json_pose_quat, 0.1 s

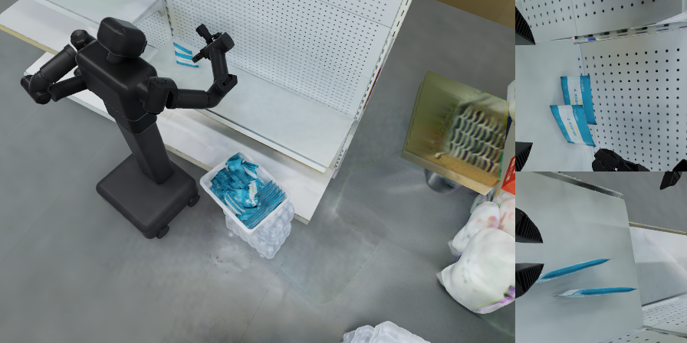R 451 39 103, -30 63 -72, 95 20 -22, 22. L 263 233 112, 95 -13 -27, -15 -99 -3, 94. Camera -527 -1177 1715, 37 28 -89, 64 -77 2
{"right": {"position": [0.451, 0.039, 0.103], "rotation": [0.346, -0.617, -0.692, -0.146], "gripper": 0.022}, "left": {"position": [0.263, 0.233, 0.112], "rotation": [0.033, 0.795, -0.068, 0.602], "gripper": 0.094}}

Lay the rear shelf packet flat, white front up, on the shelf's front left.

{"right": {"position": [0.472, 0.036, 0.101], "rotation": [0.378, -0.546, -0.721, -0.200], "gripper": 0.032}}
